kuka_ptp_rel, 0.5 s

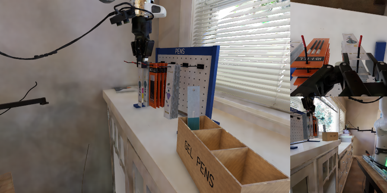R joints -2 3 3 -97 -1 101 14, 584 7 225, -1 0 -100, 21 98 0, 33. Camera 163 -463 272, 66 70 -27, 73 -68 0

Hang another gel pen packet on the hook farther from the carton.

PTP_REL {A1 0.08, A2 0.14, A3 -0.08, A4 0.21, A5 0.04, A6 -0.24, A7 -0.04}
GRIP(49.6)
